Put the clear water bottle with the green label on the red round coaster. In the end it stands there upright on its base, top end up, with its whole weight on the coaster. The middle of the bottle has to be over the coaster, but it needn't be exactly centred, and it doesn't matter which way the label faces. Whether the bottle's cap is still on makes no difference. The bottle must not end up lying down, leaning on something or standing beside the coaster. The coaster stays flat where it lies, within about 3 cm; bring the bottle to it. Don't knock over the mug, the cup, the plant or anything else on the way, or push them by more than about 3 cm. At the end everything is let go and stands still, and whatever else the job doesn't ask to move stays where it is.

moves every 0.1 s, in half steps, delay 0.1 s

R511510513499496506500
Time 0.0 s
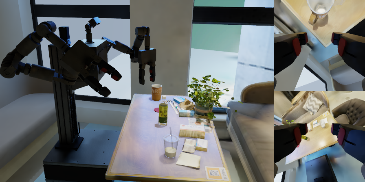C520 R464609577577564495459542419106e327580596 L519677802501600498422499437106e492615844

R527512527497490510500
R543524546494482517500e536422442
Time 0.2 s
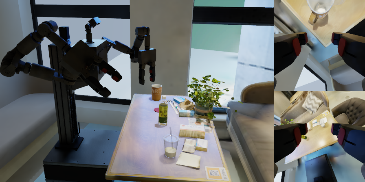C520 R465611578575566495459540418106e329576595 L519677802501600498422499437106e492615844

R554536561492476521500e555402428
R562544572492472521500
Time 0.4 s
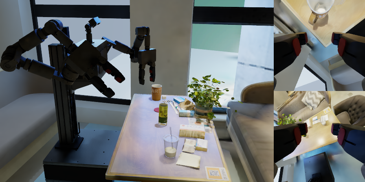C520 R470614583570571499462535414106e333567590 L519677802501600498422499437106e492615844

R566546576490470519500
R566546576489468515500e597400450
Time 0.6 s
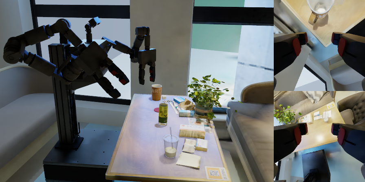C520 R476619590564577503468530410106e341556585 L519677802501600498422499437106e492615844

R566546576491468513500e609412443
R568546577491466509500
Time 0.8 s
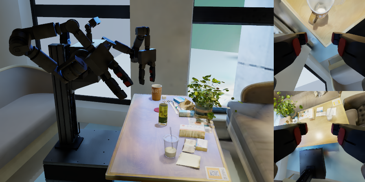C520 R483625598559580507478524406106e351545581 L519677802501600498422499437106e492615844

R568548577491464507500
R566548576490464505500e622442473
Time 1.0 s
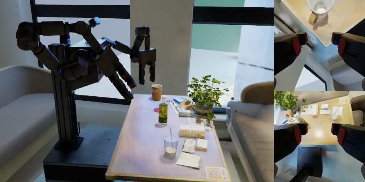C520 R490630606555583511489521403106e363537577 L519677802501600498422499437106e492615844

R566548576490464503500e626454473
R568548577492462499500
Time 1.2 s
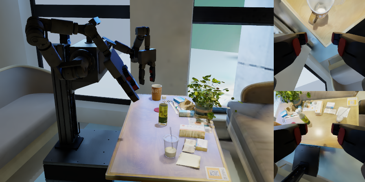C520 R496635614552584515501516401106e375531575 L519677802501600498422499437106e492615844

R568550575492462497500
R568548573491462495500
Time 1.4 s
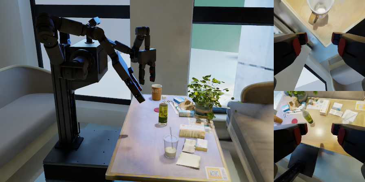C520 R503641622550585519515513402106e388527574 L519677802501600498422499437106e492615844

R566548576493462495500e626496489
R568550575493462491500e623508485
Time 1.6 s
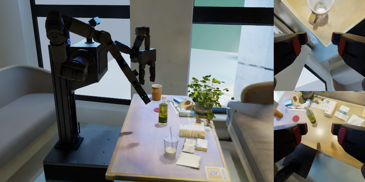C520 R509646629548585523529510405106e400525575 L519677802501600498422499437106e492615844

R568550575495460488500
R563546570497462488500
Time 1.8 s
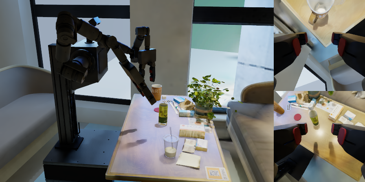C520 R516652637547584528543506410106e413526574 L519677802501600498422499437106e492615844

R559544564497466488500
R547532547499474490500
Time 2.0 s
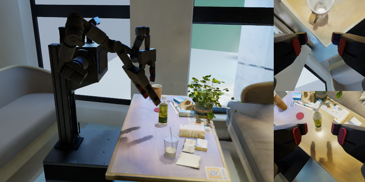C520 R522657644546583533554503416106e423529574 L519677802501600498422499437106e492615844

R534522535499482492500
R520508516499492494500
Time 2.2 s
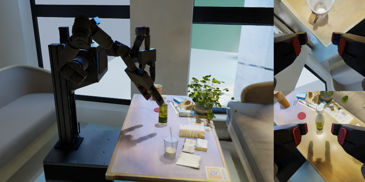C520 R525660649545581537562501422106e431531574 L519677802501600498422499437106e492615844

R511498505e507506493
R506494501e503508488
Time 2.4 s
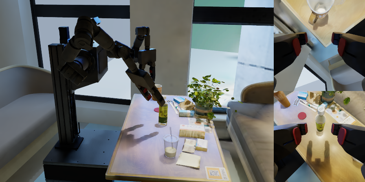C520 R527661650546581537564500423106e433532574 L519677802501600498422499437106e492615844

R508494499
R506496499
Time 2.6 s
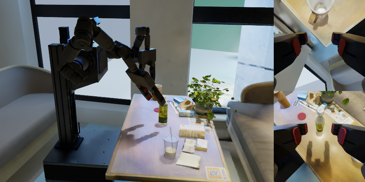C520 R527661650546581537564499423106e433532573 L519677802501600498422499437106e492615844

R506494499
R504496500
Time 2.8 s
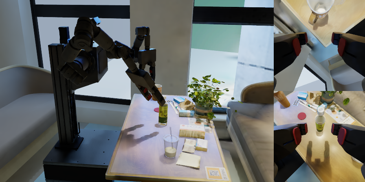C520 R527661650546581537564500423106e433532573 L519677802501600498422499437106e492615844

hold
hold
hold
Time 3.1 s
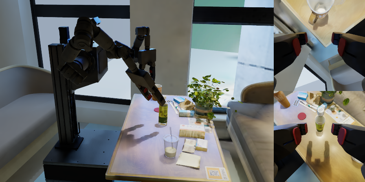C520 R527661650546581538564499423106e433532573 L519677802501600498422499437106e492615844

hold
R507512507
R515524513
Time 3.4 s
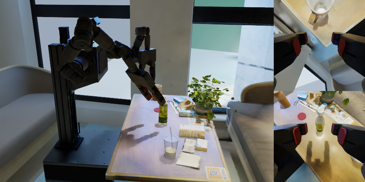C520 R528661651546580538564499423106e433532574 L519677802501600498422499437106e492615844

R522542518e543508532
R528554521e553510547
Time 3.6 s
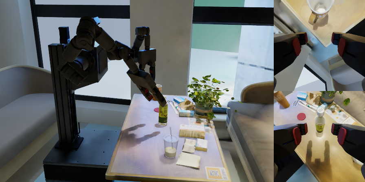C520 R530664652546580538563500423106e436532577 L519677802501600498422499437106e492615844

R531564525
R531566525500496500500
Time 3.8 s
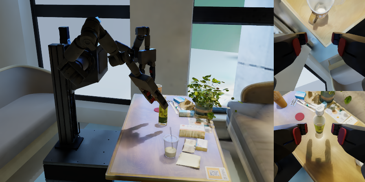C520 R533670654546580538563500422106e442533584 L519677802501600498422499437106e492615844

R531558523e554522575
R529550523e549528549
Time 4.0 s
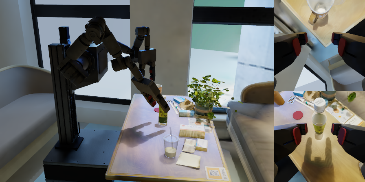C520 R536677656546580538564500423106e447534596 L519677802501600498422499437106e492615844

R516538516
R511526511
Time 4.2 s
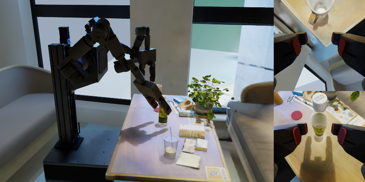C520 R539681659546580538564500423106e452536600 L519677802501600498422499437106e492615844

R507512505
R502504502
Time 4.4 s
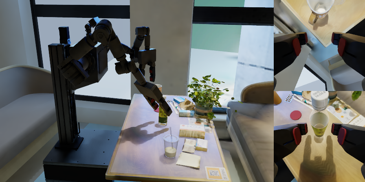C520 R540683660546580538564500423106e453537602 L519677802501600498422499437106e492615844

hold
hold
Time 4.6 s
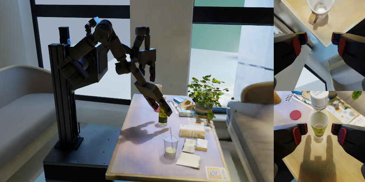C520 R540684660546580538564500423106e454538603 L519677802501600498422499437106e492615844

R500500500500500500460
R500500500500500500460
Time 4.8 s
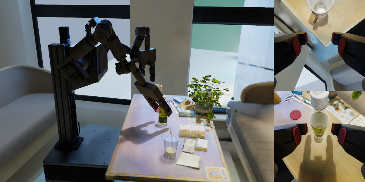C520 R540684660546580538564500423086e454538603 L519677802501600498422499437106e492615844

R500500500500500500482
R500500500500500500469
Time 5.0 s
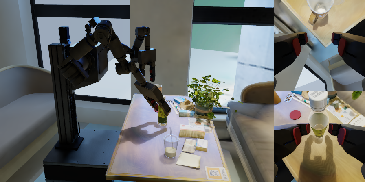C520 R540684659546580538564500423064e454538603 L519677802501600498422499437106e492615844

R500500500500500500493
R500500500500500500505
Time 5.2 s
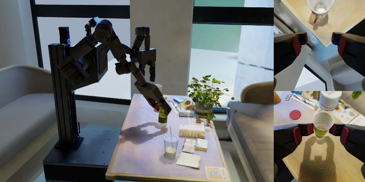C520 R540684659546580538564500423039e454538603 L519677802501600498422499437106e492615844

R500500500500500500513e497498514
Re497498514
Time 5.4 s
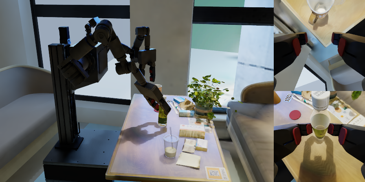C520 R541684660546580538564500423046e454538603 L519677802501600498422499437106e492615844

R498502500
R500498500500500500508
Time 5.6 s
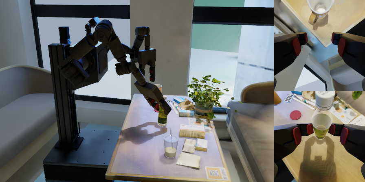C520 R540684660546580538564500423039e454538604 L519677802501600498422499437106e492615844

R500498500500500500510
R500498500500500500510
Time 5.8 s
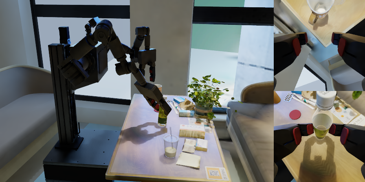C520 R540684659546580538564500423039e454538604 L519677802501600498422499437106e492615844

R500484504500500500509
R501468508500500500509
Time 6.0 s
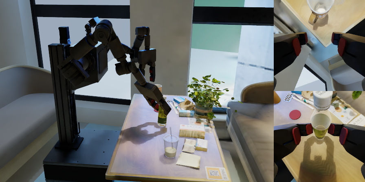C520 R540684659546581538564500423039e453537603 L519677802501600498422499437106e492615844

R501462534500498500509
R502462558500498500509
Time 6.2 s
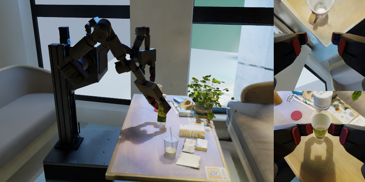C520 R540680661545581538564500423039e452536600 L519677802501600498422499437106e492615844

R503476584500498500509e503498534
R504488600500496500510
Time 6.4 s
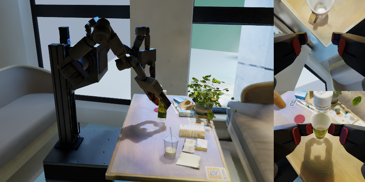C520 R541676668545580538564500423039e452536600 L519677802501600498422499437106e492615844

R501496608500494500510
R501498608500494500508e520516560
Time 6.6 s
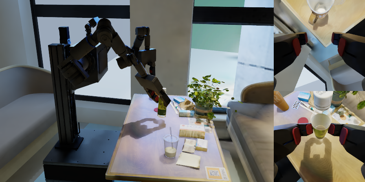C520 R541675679545580539566500425039e454537606 L519677802501600498422499437106e492615844

R501502608500494500508
R499502609500496500508
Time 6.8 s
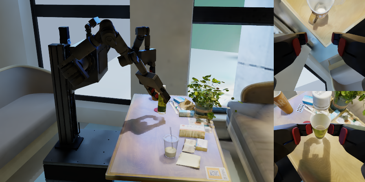C520 R542675690544580540567500426040e456539612 L519677802501600498422499437106e492615844

R501502608500496500509
R503500608500496500509e536542535
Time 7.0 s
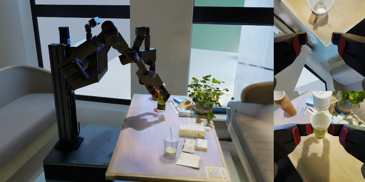C520 R542675701544580541569500427039e458542618 L519677802501600498422499437106e492615844

R501506592500496500509e533542529
R504510576500496500509
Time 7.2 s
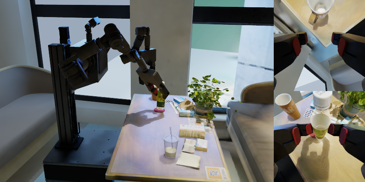C520 R541676713543580542569501428039e461546622 L519677802501600498422499437106e492615844

R501518548500498500509
R499524526500500500509
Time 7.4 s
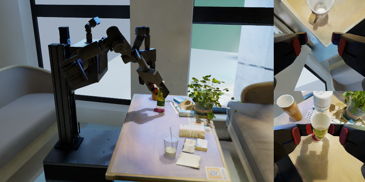C520 R542677719542580542570500429039e463549625 L519677802501600498422499437106e492615844

R501514510500500500509
R502502504500500500509
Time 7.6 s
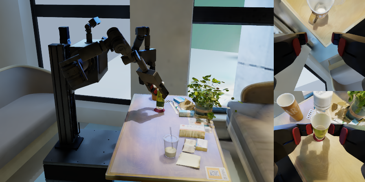C520 R541680721542581542570501429039e464551628 L519677802501600498422499437106e492615844

R502498500500500498509
R502498500500500498509
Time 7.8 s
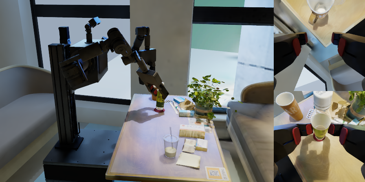C520 R542680721542581542570501429039e464551628 L519677802501600498422499437106e492615844

R500496502500500500509e504502496
R500498500500500500509
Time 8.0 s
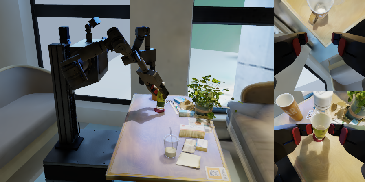C520 R542680721542580542570500429039e464551628 L519677802501600498422499437106e492615844

R500500500500500500510
R502498500500500500510
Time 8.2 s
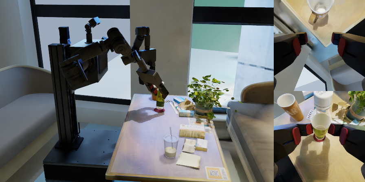C520 R542680722542580542570501429039e464551628 L519677802501600498422499437106e492615844

R500500500500500500508
R500500500500500500508
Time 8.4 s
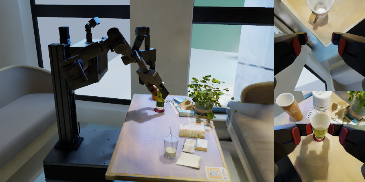C520 R542680721542580542570500429040e464551628 L519677802501600498422499437106e492615844

R498502504500500500508
R495506507500500500508
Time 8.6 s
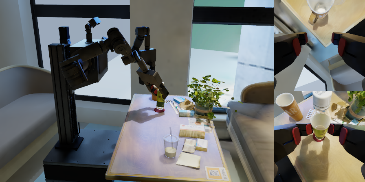C520 R542680721542580542570500429040e464551628 L519677802501600498422499437106e492615844

R497510506500500500509
R498514504500500500509
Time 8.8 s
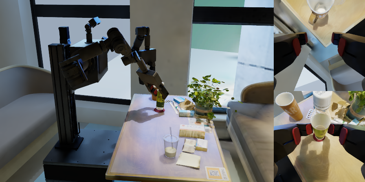C520 R541681722542581542570500429039e464551629 L519677802501600498422499437106e492615844

R500516502500500500509
R498518500500500500509
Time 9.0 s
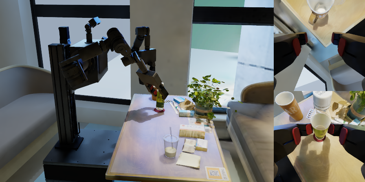C520 R541682722542580542570500429039e463552630 L519677802501600498422499437106e492615844

R500514500500500500509
R500508500500500500510e509510493
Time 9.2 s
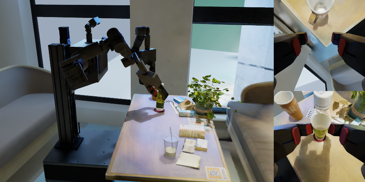C520 R542683723542580542570501429040e463552631 L519677802501600498422499437106e492615844

Re511508489
R498504500500500500508
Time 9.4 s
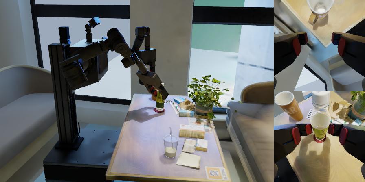C520 R542683723543580543570501429038e464552631 L519677802501600498422499437106e492615844

R500502500500500500509
R500500500500500500506
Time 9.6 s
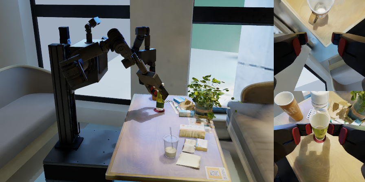C520 R542683723543580543570500429040e464553631 L519677802501600498422499437106e492615844

R500500500500500500510
hold
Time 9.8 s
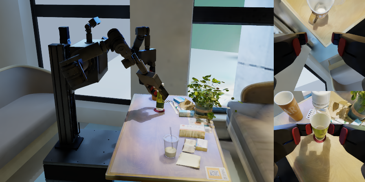C520 R542683723543580543570500429040e464553631 L519677802501600498422499437106e492615844

R500502498498500500508
R500500500500500500510
